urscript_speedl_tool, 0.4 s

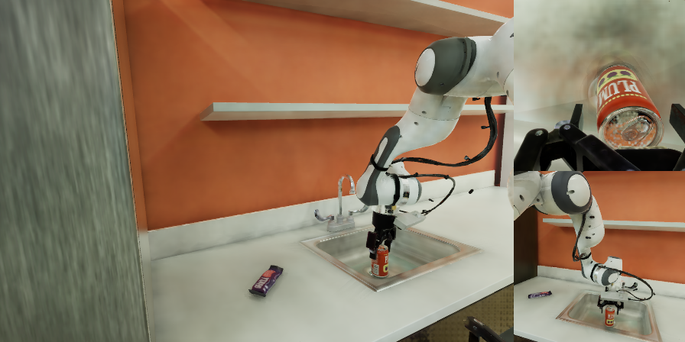R 420 447 892, -6 100 7, -81 -1 -59, 84. Camera 519, -1 13 99, 100 5 0

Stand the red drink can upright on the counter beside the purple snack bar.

speedl(in_tool([0.000, 0.002, 0.000, 0.00, 0.00, 0.00]), a=5)
rq_move(0)
